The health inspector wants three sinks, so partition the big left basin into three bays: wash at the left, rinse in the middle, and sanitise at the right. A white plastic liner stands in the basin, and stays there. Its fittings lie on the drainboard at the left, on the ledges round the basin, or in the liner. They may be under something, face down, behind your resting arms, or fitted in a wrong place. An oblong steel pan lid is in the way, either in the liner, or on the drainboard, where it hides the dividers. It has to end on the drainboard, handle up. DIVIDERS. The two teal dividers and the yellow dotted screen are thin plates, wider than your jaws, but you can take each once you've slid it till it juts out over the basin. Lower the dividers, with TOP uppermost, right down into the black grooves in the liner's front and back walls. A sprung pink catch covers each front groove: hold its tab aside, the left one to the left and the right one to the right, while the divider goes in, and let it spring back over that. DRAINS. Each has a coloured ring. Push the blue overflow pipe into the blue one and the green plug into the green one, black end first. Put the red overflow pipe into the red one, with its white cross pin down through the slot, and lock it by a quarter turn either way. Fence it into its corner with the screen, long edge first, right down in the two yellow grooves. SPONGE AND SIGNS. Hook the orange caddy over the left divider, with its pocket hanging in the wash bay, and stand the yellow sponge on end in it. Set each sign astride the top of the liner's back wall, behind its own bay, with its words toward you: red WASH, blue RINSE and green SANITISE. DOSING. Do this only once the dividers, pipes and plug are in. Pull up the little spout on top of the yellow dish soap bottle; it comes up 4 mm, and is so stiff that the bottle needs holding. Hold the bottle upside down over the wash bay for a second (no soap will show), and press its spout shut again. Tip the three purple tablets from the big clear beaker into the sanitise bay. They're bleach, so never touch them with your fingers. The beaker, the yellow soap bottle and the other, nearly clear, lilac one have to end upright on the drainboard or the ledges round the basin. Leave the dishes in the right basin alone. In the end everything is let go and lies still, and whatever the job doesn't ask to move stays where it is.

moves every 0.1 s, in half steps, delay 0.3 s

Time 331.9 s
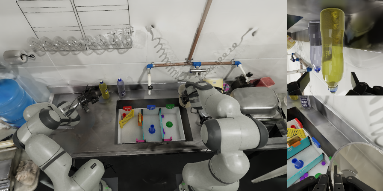C556 R571765429461577551565484574008e578644308 L412776454574500567433500574086e376686332

R536522550508502508491
R517512536501500502491
R504502520
R514508513
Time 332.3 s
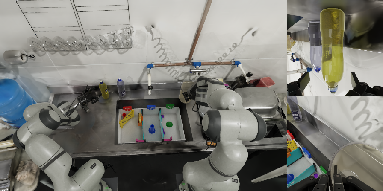C556 R576768439453565560570486570008e583648317 L412776454574500567433500574086e376686332

R514510513
R512508519
R510508513
R509506511
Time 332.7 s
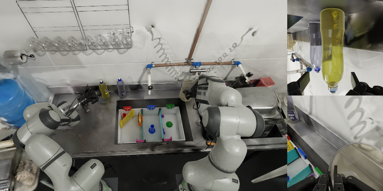C556 R579770444453565560570487570008e584650322 L412776454574500567433500574086e376686332

R510504509
R509506511
R508506509
R507504506
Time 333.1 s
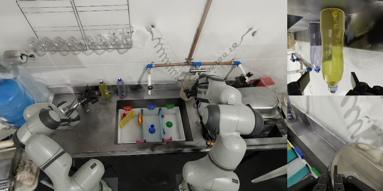C556 R580771447453565560570487570008e585652325 L412776454574500567433500574086e376686332

R504502500
hold
hold
hold
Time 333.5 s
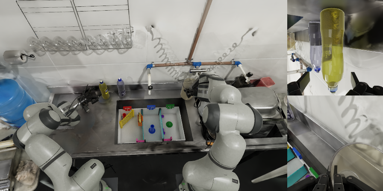C556 R581772449453565560570487570008e586653327 L412776454574500567433500574086e376687332

R501508502494502496491 L514500513
R500516504485502491491 L530500529
R496516506488500492491 L535502537
R495510504 L527504534
R506508499 L516502522
R506504499 L507502512
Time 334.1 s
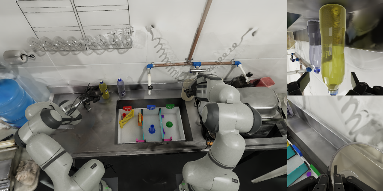C556 R581774449456570556570488570008e586654328 L416776457574500567433500574086e377687334

R498502501 L509502511
R498502501 L510502513
L511502515
R500504500 L511502515
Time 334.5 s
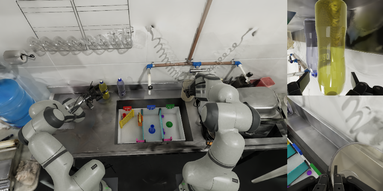C556 R581775449456571555570489570008e585654329 L420776461574500567433500574086e379689336

R501504502 L510502513
R500506500 L510502513
R500506500 L507502512
R500506500 L501500508
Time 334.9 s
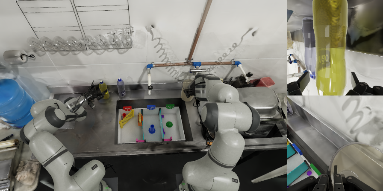C556 R581775449456570555570489570008e585654329 L422776463574500567433500574086e380689337

R500506500 L500500504
R500506500
R502506499
R502504499
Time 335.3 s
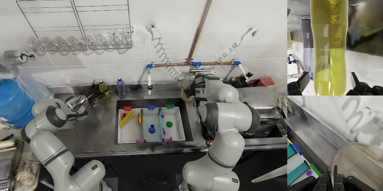C556 R581775449456570556570489570008e585654329 L423776464574500567433500574086e380690338

R502504499
R502504499
R502504499
R502504499
R502504499
R502504499
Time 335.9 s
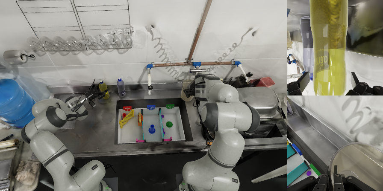C556 R581775450456570556570488570008e585655329 L423776465574500567433500574086e380690338

R502504499
R502504499
R502504499500500500527 L499500498500500500460
R502504499500500500527 L499500498500500500460
R502504499500500500526 L500500500500500500460
R500496500500500500518 L500500500500500500460
R498494501500500500509 L500500500500500500460
L500502500500500500460
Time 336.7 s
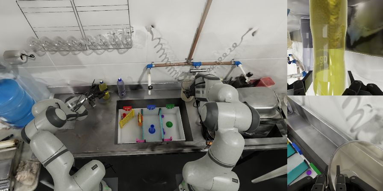C556 R581777449456571555570489570022e586655329 L423776465574500567433500574069e380690338

L500502500500500500460
L500502500500500500460
R516470476 L501472497
R532442454 L501444497
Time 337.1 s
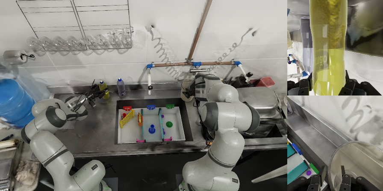C556 R581776450456570556570488570036e586654329 L423776465574500567433500574059e380690338

R519426446492498506500 L518442475500510500490
R492436456481494510500 L534468451500518500490
R479456472480492509500 L537492445501520497490
R478458474480494509500 L530496448502520499490
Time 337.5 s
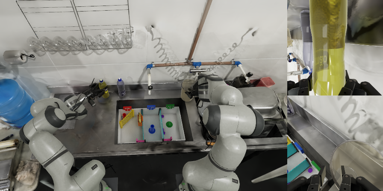C556 R585768444456571555571489570036e585651323 L424770464575500566434500575059e381687336

R472456470478494509500 L536494446501522502490
R465456469475494508500 L541498439500524500490
R479474485486498504500 L524498464499514498490
R472486481487500501500 L519498468499514498490
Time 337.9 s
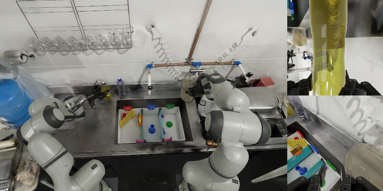C556 R580756436447575540567507574036e584646313 L433768452585501553447500585059e381682334

R455488471482502503500 L530500457502518499490
R439474463477500503500 L540502442502522499490
R461478475486500502500 L523500462500514500490
R464492476487502499500 L524496464500516500490
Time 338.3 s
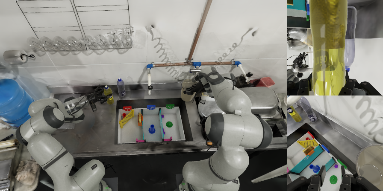C556 R574752432445577532566517573036e583645310 L438769444590500543457500590059e382682334

R453500470484504498500 L532498454500520500490
R435492465481504497500 L541502443499522498490
R458490477488502498500 L524500464500514500490
R463496479490502498500 L521496463500514500490
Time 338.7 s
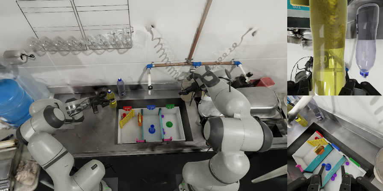C556 R564749426445580522567527569036e581644306 L445770434595500531469500595059e382681334

R452500475486506497500 L530498453500520500490
R432496468485506495500 L540502442499524498490
R455494480492504497500 L525502466500514500490
R462498481492504497500 L522500465502514499490
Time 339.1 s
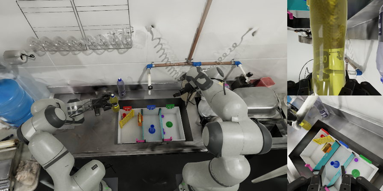C556 R554748420446583515569533565036e578643302 L451771425598500518482500598059e383681335

R452498479488506497500 L529500451502518499490
R430494473486506493500 L540500442499522498490
R454494483491504495500 L526498465500514500490
R460496487493504494500 L522496465500516500490e518492507
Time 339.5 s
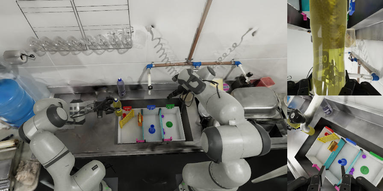C556 R541747414449586509573537558036e575642299 L459772413600500503497500600059e385681336

R452498484491506495500 L527498452500520500490e521494508
R428494478490506491500 L540502442500524500490
R451494486493504494500 L529500466500514500490
R460494489493504494500 L520498465499514498490
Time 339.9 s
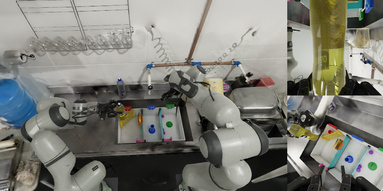C556 R531746410453588505576537554036e574642298 L464773405600500491509500600059e387681337

R451496488491506495500 L524498453499518498490
R428494483492506491500 L539502442500522500490
R449496491495504493500 L531500465502514499490
R456496495495506493500 L508496488
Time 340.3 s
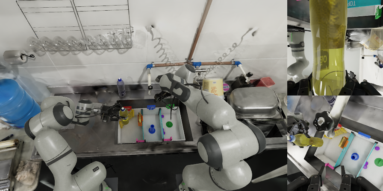C556 R520745407457590502580537548036e572642297 L470774396598500478522500598059e391681339

R449496491492508492500 L494494501
R426496484492506491500 L496494500
R450496489495504493500 L501494497
R460498493494506492500 L502496499
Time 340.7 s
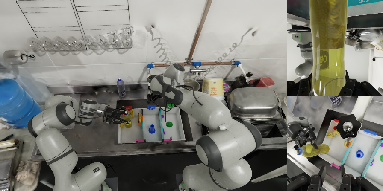C556 R507744403464593499584534542036e570642298 L475775390596500470530499596059e393681340

R448498490492508491500 L500496500
R422494485493508488500 L500496500
R451496492495506493500
R460500493496508491500
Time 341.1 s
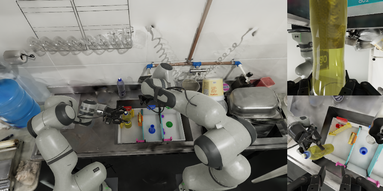C556 R495743400470595496588530536036e568643301 L475775390595500470530499595059e392681340

R449502487495512487500
R428502483496512484500
R453500492498510490500
R473506498499512487500
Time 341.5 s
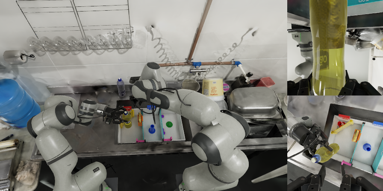C556 R486743397475597495592525530036e566644305 L475774390595500470530499595059e392681340

R473510492500516485500
R462510488501514487500
R476508495501510491500
R489506500501510491500
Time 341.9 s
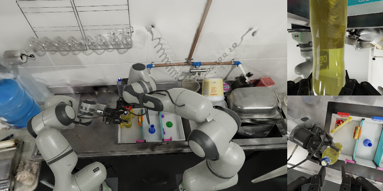C556 R476744395485599496596516521036e563646310 L475774390595500470530499595059e392681340

R486508497502510490500
R482508494502510490500
R488506497501508491500
R489506500501508491500
